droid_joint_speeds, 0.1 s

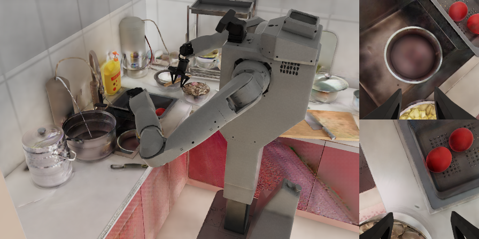R joints -72 -78 92 101 -35 -30 50, 528 -365 337, 13 39 -91, 93 -36 -2, 66. L joints 52 42 -67 -103 90 54 -26, 603 33 346, 35 -43 -83, -62 -77 13, 37. Camera -241 1476 1434, 31 -76 -56, -93 -38 0

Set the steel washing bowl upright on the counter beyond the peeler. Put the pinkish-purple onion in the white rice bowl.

[-0.08, -0.12, 0.01, 0.02, 0.42, 0.34, 0.37, 0.32, 0.48, -0.29, -0.60, 0.37, 0.30, -0.01, -0.17, 0.58]
